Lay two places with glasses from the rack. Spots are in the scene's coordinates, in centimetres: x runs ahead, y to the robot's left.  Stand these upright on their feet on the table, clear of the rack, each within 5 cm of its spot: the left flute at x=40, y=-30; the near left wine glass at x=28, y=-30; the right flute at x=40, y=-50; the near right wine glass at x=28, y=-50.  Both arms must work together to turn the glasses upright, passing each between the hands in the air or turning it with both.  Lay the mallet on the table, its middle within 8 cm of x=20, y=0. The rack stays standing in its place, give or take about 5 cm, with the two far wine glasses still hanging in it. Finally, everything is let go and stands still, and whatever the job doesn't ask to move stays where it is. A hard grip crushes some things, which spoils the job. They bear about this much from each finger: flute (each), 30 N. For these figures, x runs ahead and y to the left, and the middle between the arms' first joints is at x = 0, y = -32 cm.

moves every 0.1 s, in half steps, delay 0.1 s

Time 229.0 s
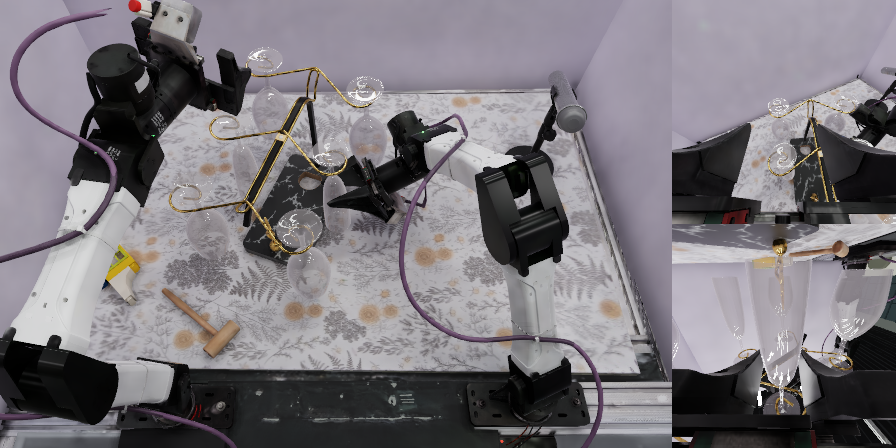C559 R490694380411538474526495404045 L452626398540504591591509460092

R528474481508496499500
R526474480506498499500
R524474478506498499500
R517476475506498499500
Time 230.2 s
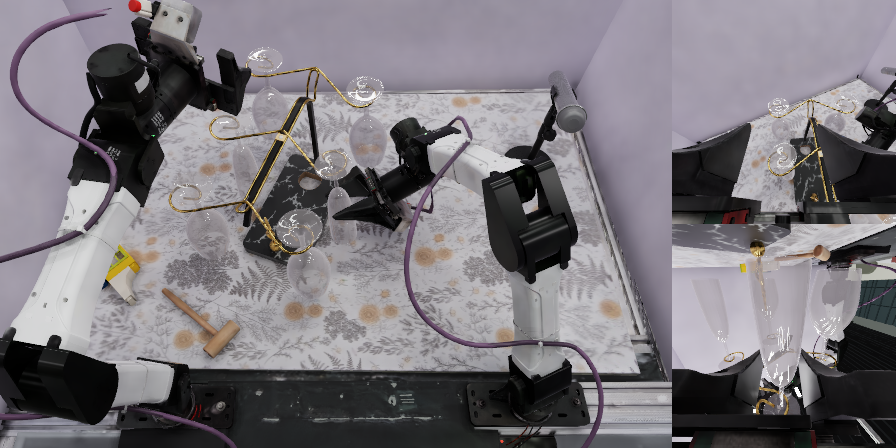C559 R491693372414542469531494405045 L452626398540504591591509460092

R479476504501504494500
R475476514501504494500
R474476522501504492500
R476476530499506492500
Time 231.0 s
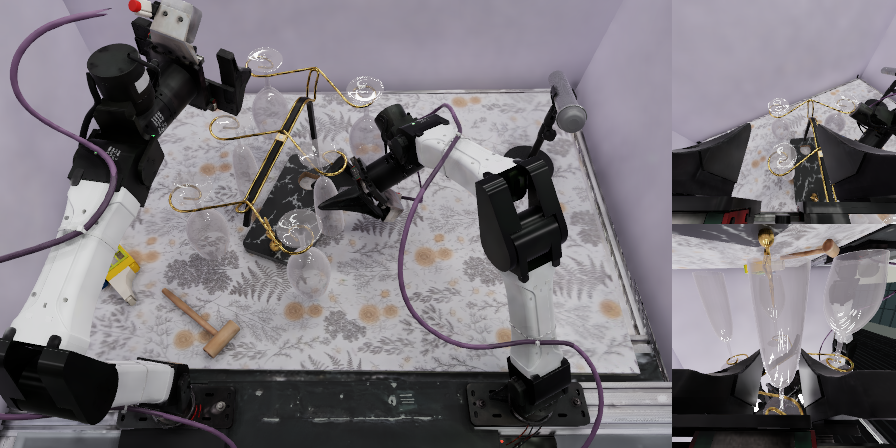C559 R486689377416546471529493405045 L452626398540504591591509460092

R503494539489510492500
R513492539491510492500
R520492538491510494500
R533494534493512495500
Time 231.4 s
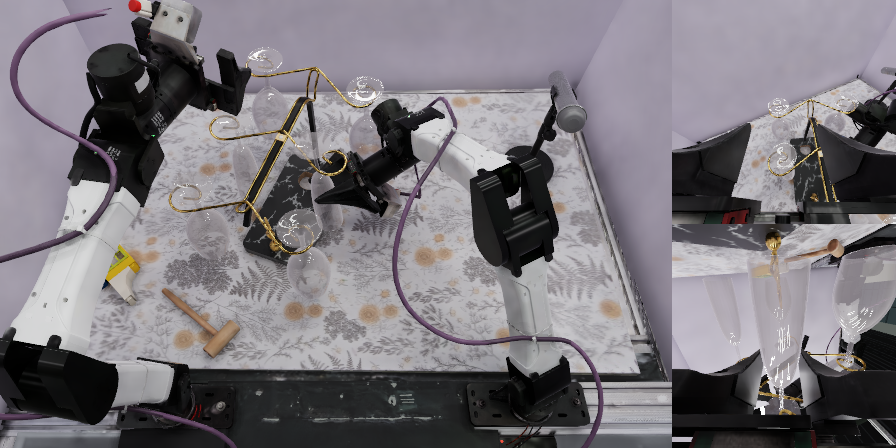C559 R485690380417547471527489404045 L452626398540504591591509460092

R543496530495512495500
R551496521496510497500
R552494513498510500500
R559494500501508504500
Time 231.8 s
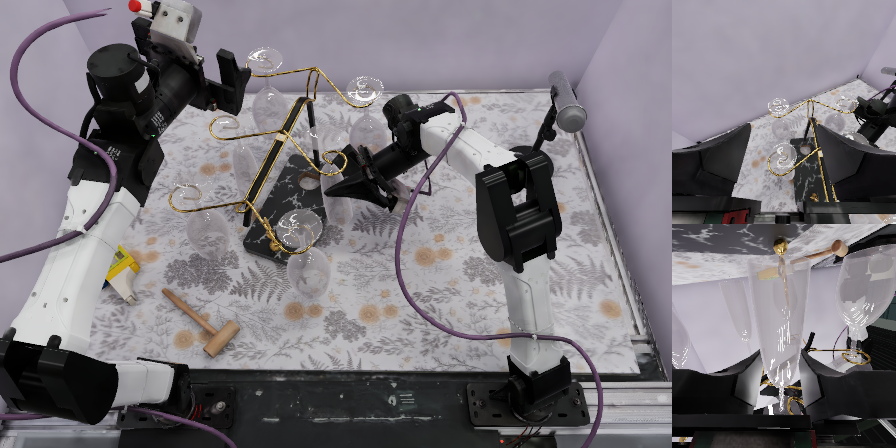C559 R491690384416548474521485403045 L452626398540504591591509460092

R559492488505506507500
R549478486508504510500
R539462489518502513500
R533466487518500513500
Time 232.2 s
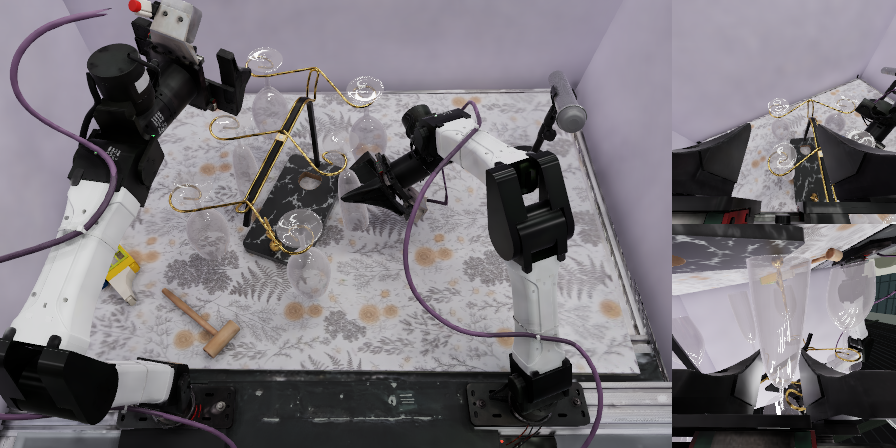C559 R498694383416547475519482403045 L452626398540504591591509460092

R527470486516498515500
R526470490516498515500
R524470490514500515500
R524470490514500515500
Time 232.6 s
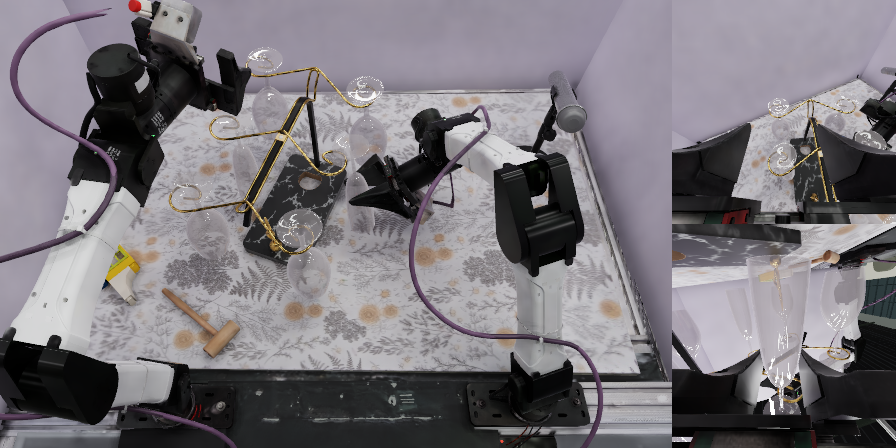C559 R501694381414545476520487403045 L452626398540504591591509460092

R524472488512500512500
R522472492512500512500
R517472495510500512500
R513472498508500510500
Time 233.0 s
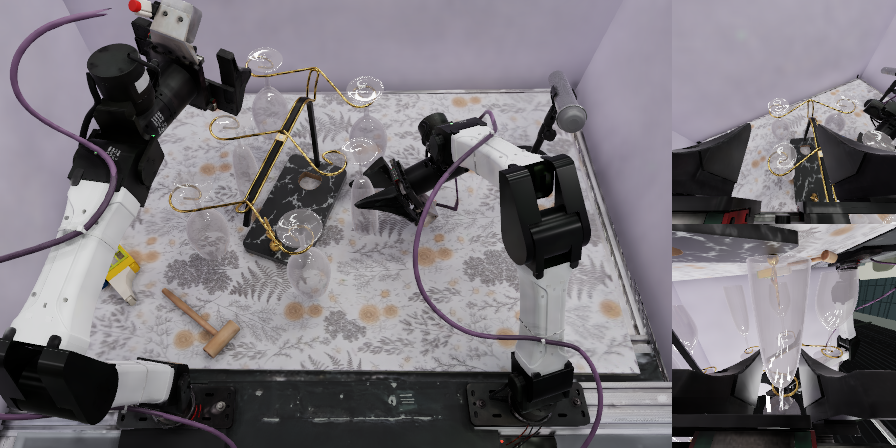C559 R503693379413544477520489403045 L452626398540504591591509460092

R510472500509500508500
R508472499507500507500
R508472499507502507500
R506474499505502507500
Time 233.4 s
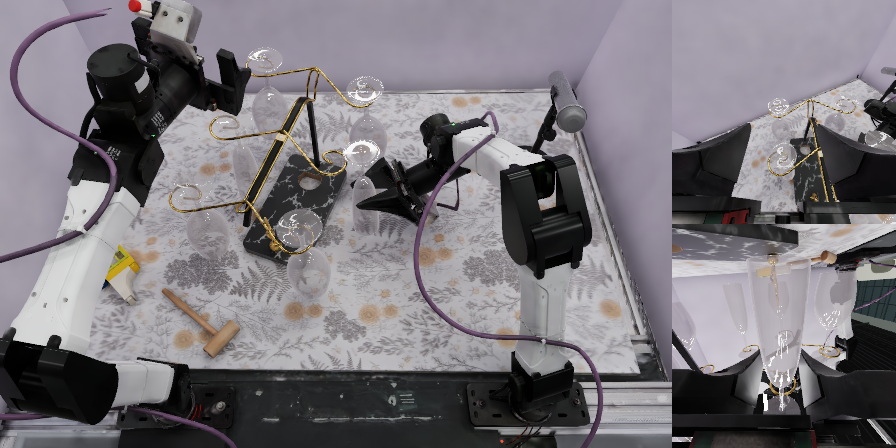C559 R504693379413544478521492403045 L452626398540504591591509460092

R504476499503502507500
R500482502503500507500
R498492502
hold
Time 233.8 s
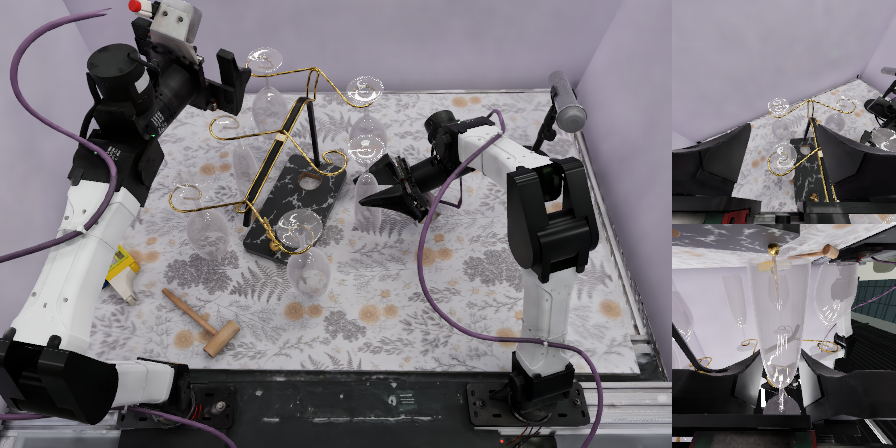C559 R505690379412542479521494402045 L452626398540504591591509460092

hold
R500504502
R500504502
R500506502
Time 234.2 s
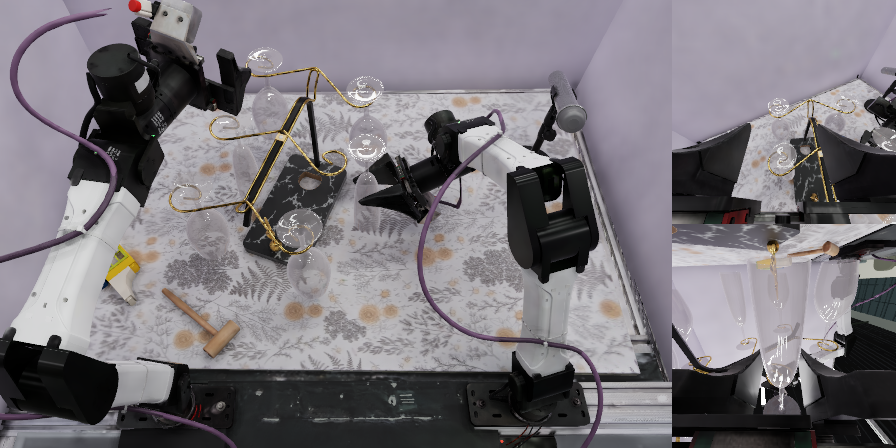C559 R505689379411541479521494402045 L452626398540504591591509460092

R500506502
R500506502
R500506502
R500504502
R500504502
R504500499508500501500
R511496498516498503500
R519488493531496508500 L511502494494506497500
R527480486543496510500 L520506489487510494500
R528466481553494511500 L538510480476520488500
R524448478563492513500 L552512473467526482500
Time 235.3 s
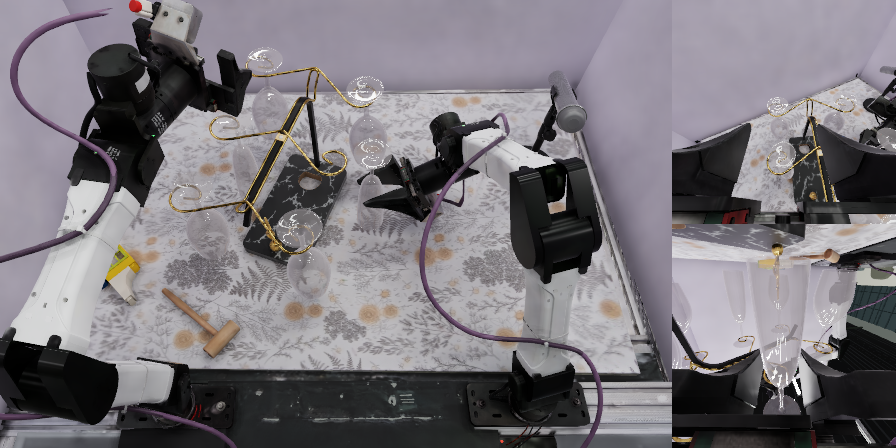C559 R507690378410541482521504402045 L453626398541506591591507458092

R518436479567490512500 L561514464461532479500
R514436476567490510500 L568522457456536476500
R510440475565492510500 L573526454451538477500
R510442475566492508500 L578526451451540477500
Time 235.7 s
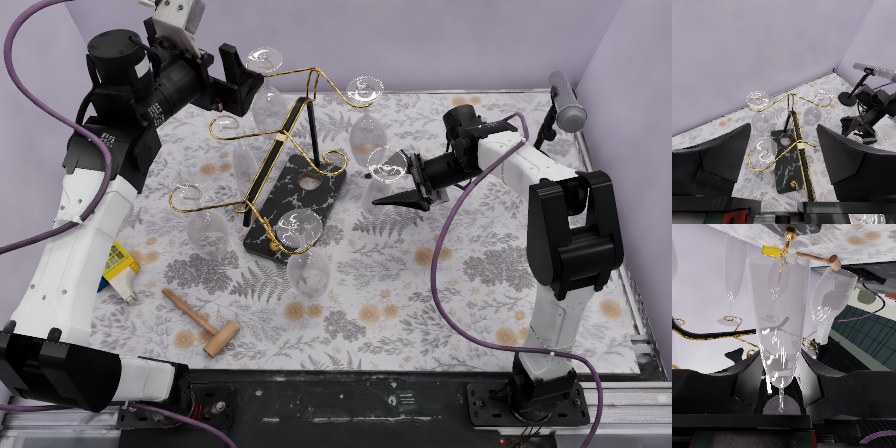C559 R510681375408539491524535410045 L460627394554516583584490447092

R510442477566492508500 L580524449449540477500
R510440479566494508500 L578524447449540477500
R510444479566494508500 L577520445449540477500
R510446477566494508500 L573516442449538477500
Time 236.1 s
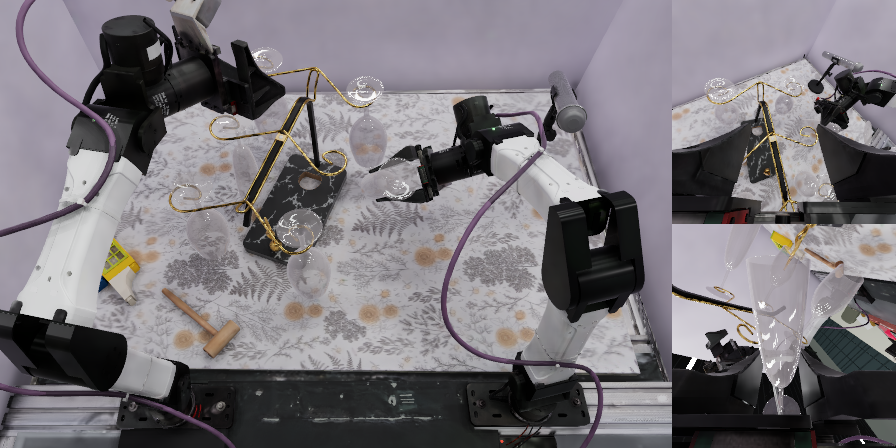C559 R511673372407536498525560424045 L469630390569525568573470438092

R510444479566494508500 L572514440449538479500
R510442479566494508500 L572510440449540479500
R510442477566494508500 L572508440449540479500
R510440477568494508500 L570510439449540479500
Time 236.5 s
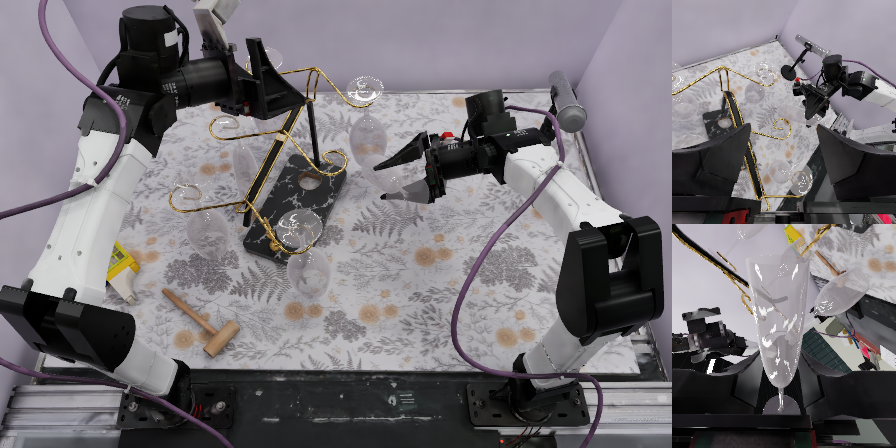C559 R513665369405532505524579444045 L478632385581530551559450436092

R508440475568494508500 L568510437449540481500
R508438475568494508500 L566504437449540481500
R510440475568494508500 L564498438449540481500
R510440475568494508500 L562498438449540481500
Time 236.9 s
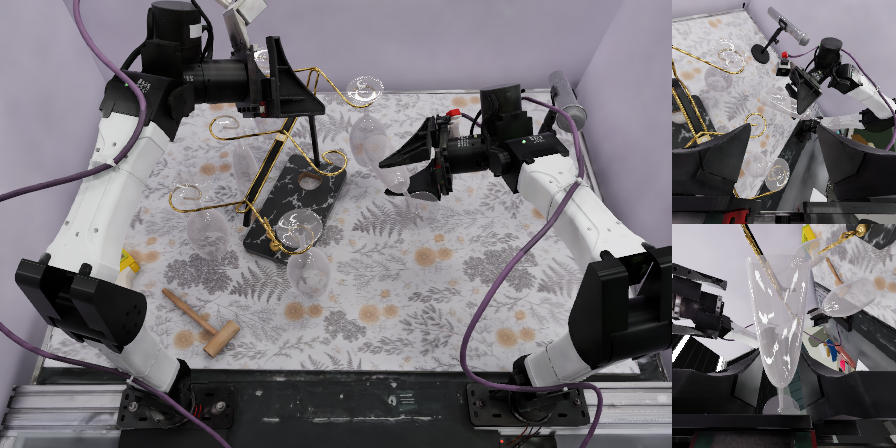C559 R514655365404526510522592468045 L487634380590532531544432441092

R512442478568494508500 L560498437446540482500
R510444477568494508500 L558496435446542482500
R510448479566494508500 L554492438450540485500
R509454481560496507500 L545490441454538486500
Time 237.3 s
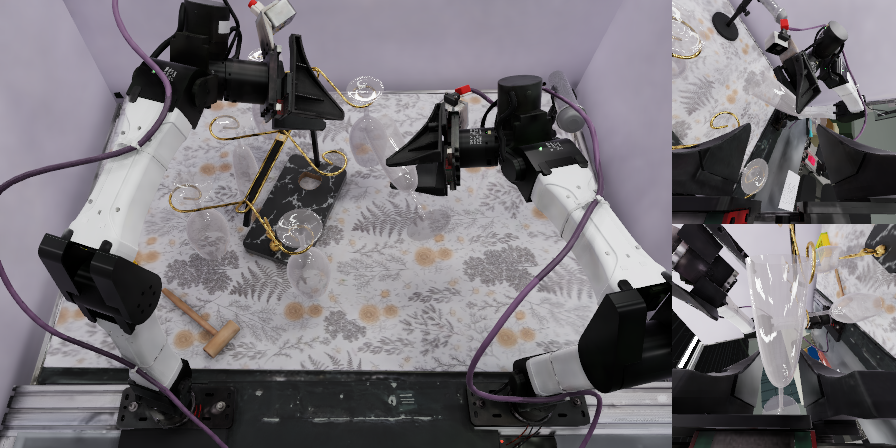C559 R515648361403520512519598492045 L495635375595529512531419450092

R509460485552498505500 L538488446459532489500
R505474493538500505500 L524488456469524490500
R505480495534502504500 L519488459475522492500
R505484497530502503500 L516488464477520492500
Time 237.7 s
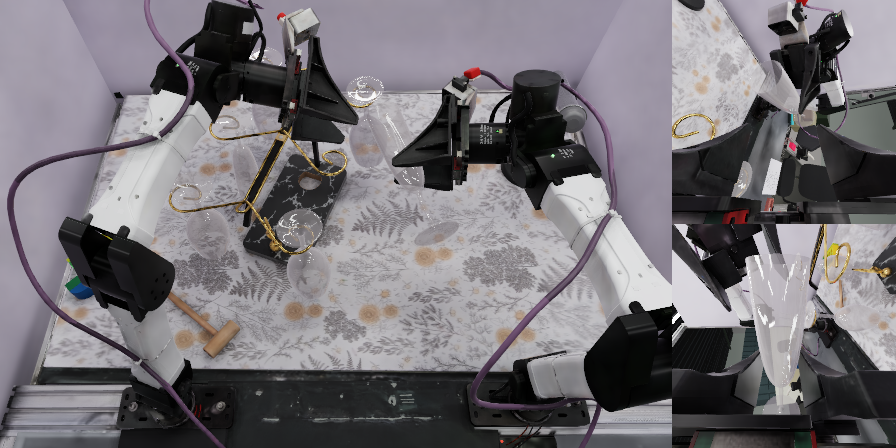C559 R516641358402513512515598513045 L500634371597525496522411461092

R505484497530502501500 L518490467477520494500
R505478497530502501500 L522492469477520494500
R505478497530504501500 L522492469477520494500
R505476497530504501500 L520492467477520494500
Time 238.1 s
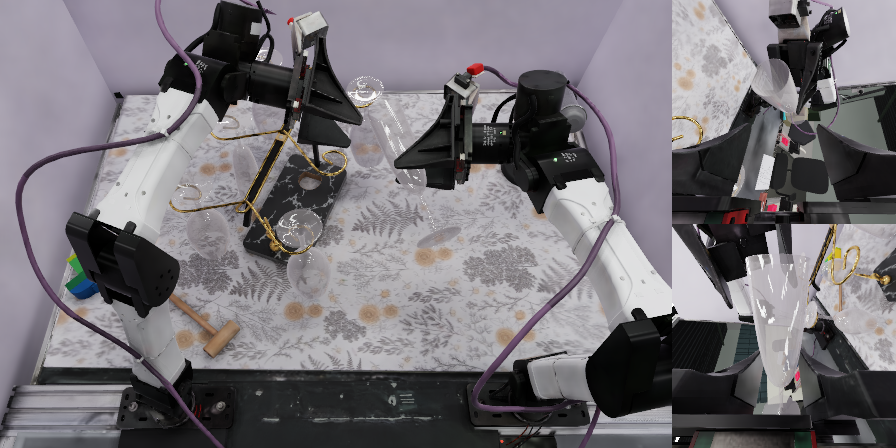C559 R517640357401512512514597521045 L503634369597523489518408466092

R504478499528504503500 L515490470483518495500
R502482500524504502500 L511490473487514496500
R501488504518504501500 L506490477491512496500
R501492506514506500500 L504490478490510498500
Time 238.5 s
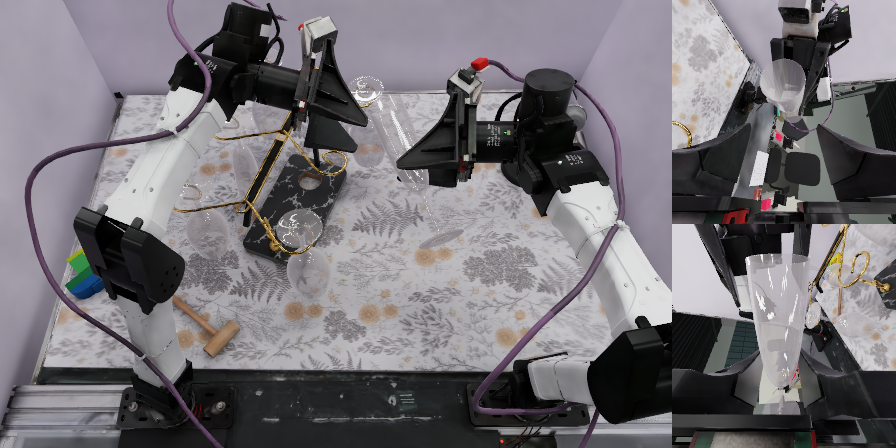C559 R517638356401510511512595527045 L504634368597521485516406469092

R501494506512506500500 L504492478492510499500
R501494508512506500500 L503492480492510499500
R501496506510506500500 L503496482492508499500
R501498508508506499500 L502500488494506499500
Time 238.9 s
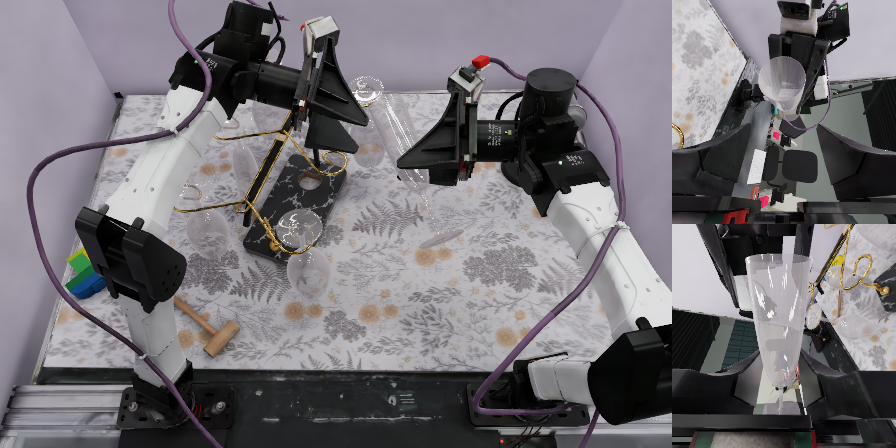C559 R517637355401509512512594531045 L504633366596520482514405472092

R501502508504506499500 L499502494
R501504508
R501506506
R499504504
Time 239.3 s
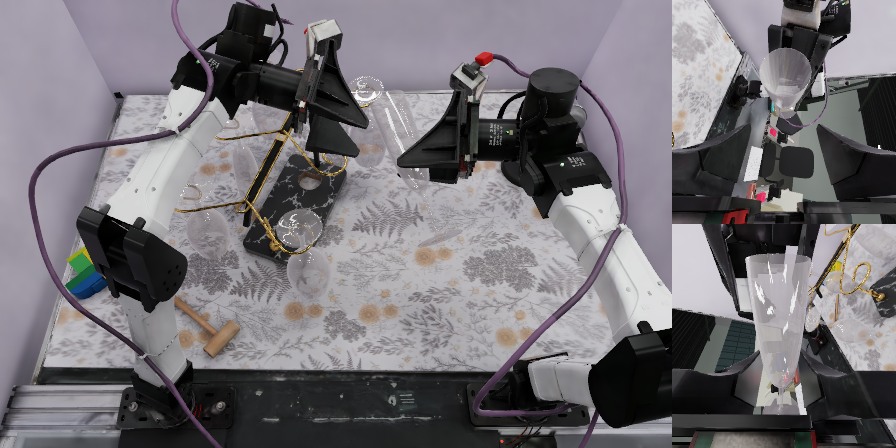C559 R517637356401509514513593533045 L504633365596519480513405473092

L500504502
L500504502
L500504502
L500504502
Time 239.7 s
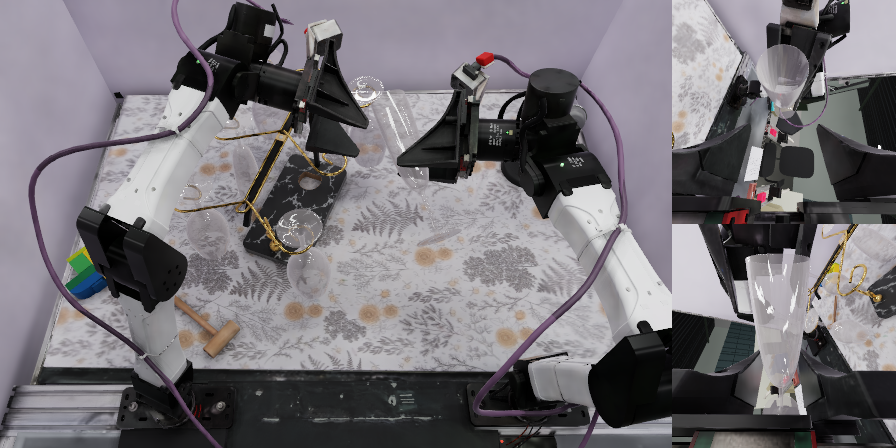C559 R517637357401509515513593533045 L504633365596519480513405473092

L500504502
hold
hold
hold
hold
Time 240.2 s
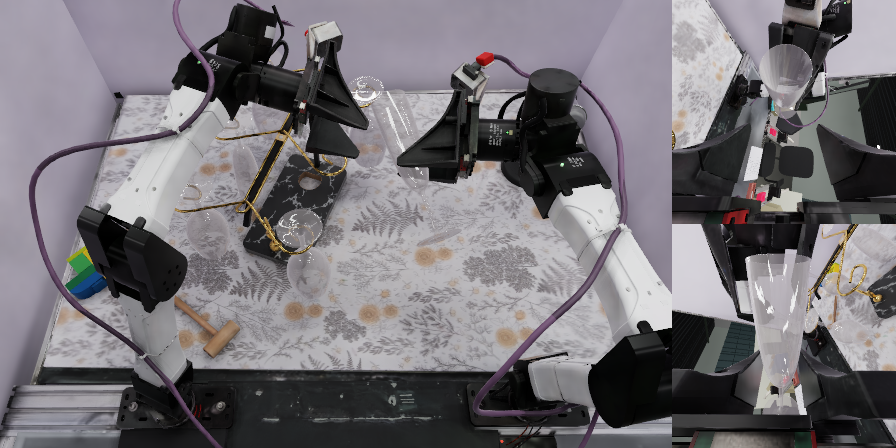C559 R517637357401509515513594533045 L504633365596519480514404474092

hold
L515496507502496498500
L528494513503492496500
L547492519503488494494
L556482518505484495494
L548468515509484494488
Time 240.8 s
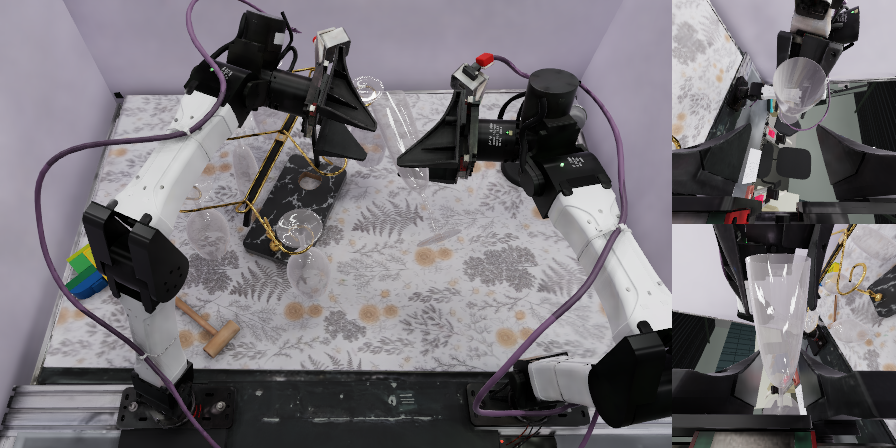C559 R517637356402509515513594532045 L510638368596519480514404477087

L542460514512484492488
L534462514509486494490
L530468511507488495500
L521472508505492497500
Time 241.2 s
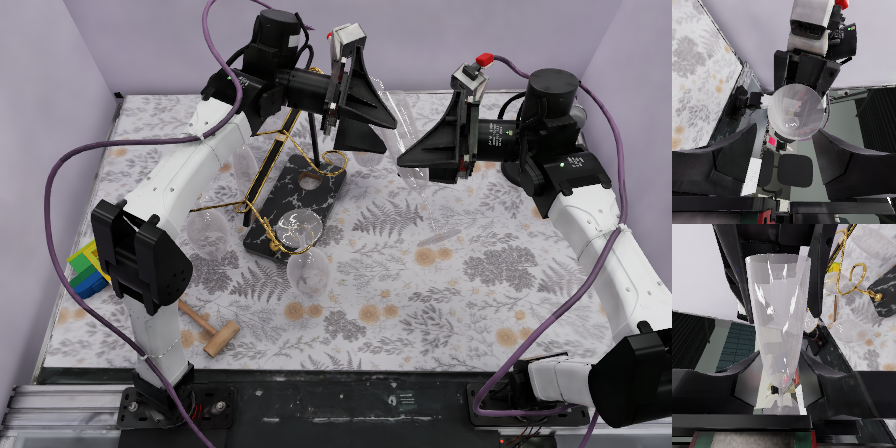C559 R517637356402509515513594532045 L515636369597517484513404475075

L521476510505492497500
L520478514504492499500
L524480516506492499500
L527482517506494499500
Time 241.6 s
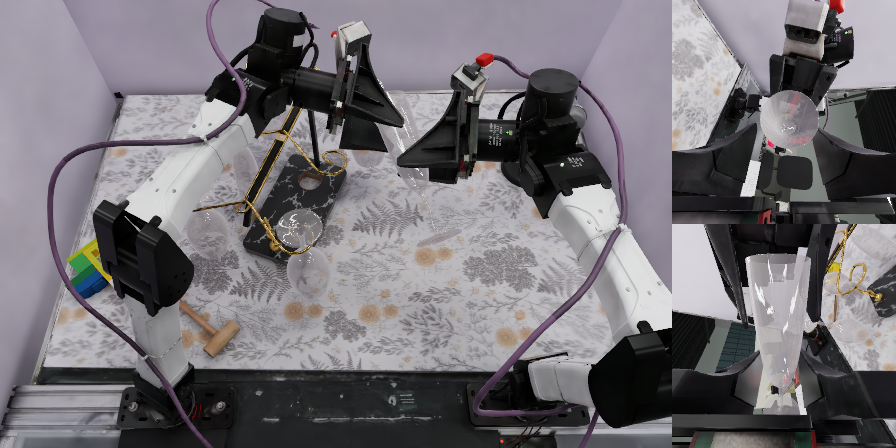C559 R517637356402509515513594532045 L518634369597517485512404474075

L528488515502494498500
L522492514500494500500
L516492513500492500500
L510490512502492500500
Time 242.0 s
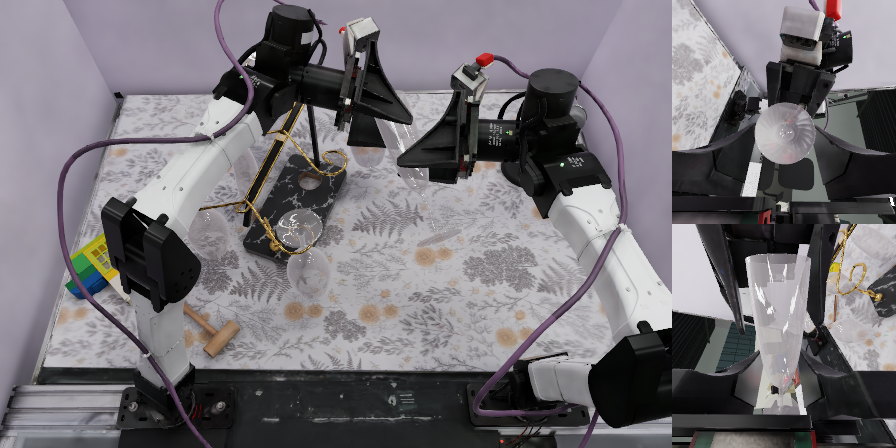C559 R517637356402509515513594532045 L520635369597517484512404474075

L508486512504492499494
L508486512504494499494
L508486512504494499488
L506486509504496499488
